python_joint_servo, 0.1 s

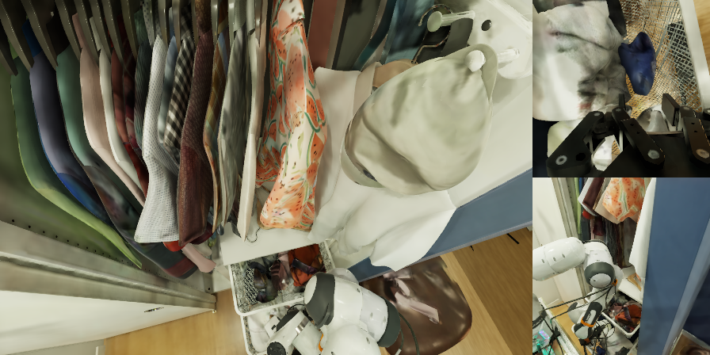R joints -37 70 9 -133 -154 138 47, 215 -96 -277, 12 -28 -95, -96 20 -18, 48. Camera 298 13 1036, 47 -10 -88, -20 -98 1
arm.servo_j([-0.641, 1.224, 0.161, -2.328, -2.690, 2.405, 0.827])
arm.gripper.move(0.048)

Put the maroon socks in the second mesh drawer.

arm.servo_j([-0.670, 0.965, 0.175, -2.526, -2.647, 2.445, 0.855])
arm.gripper.move(0.050)
